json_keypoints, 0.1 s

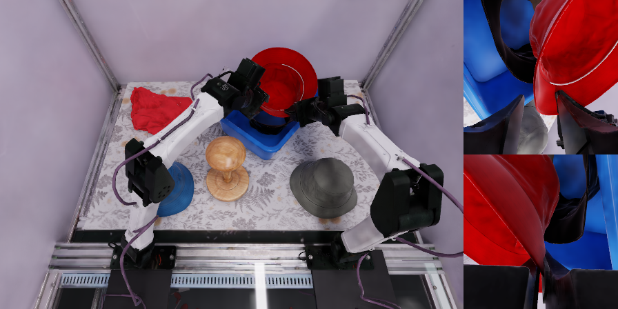R 432 -166 207, 70 25 -67, -64 -21 -74, 1. L 425 -63 245, 65 -27 -71, 45 -60 65, 40. Camera -123 12 859, 51 2 -86, 0 -100 -2
{"right": {"points": [348.4, -196.1, 287.5, 438.9, -164.0, 214.6, 425.2, -168.4, 198.9]}, "left": {"points": [346.6, -29.8, 329.6, 438.7, -80.9, 264.7, 411.2, -44.4, 225.1]}}

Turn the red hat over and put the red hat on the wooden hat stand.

{"right": {"points": [348.0, -197.2, 288.8, 438.7, -165.8, 216.1, 426.0, -169.9, 201.2]}, "left": {"points": [316.5, -5.7, 359.3, 408.4, -55.9, 293.6, 381.0, -19.4, 254.7]}}
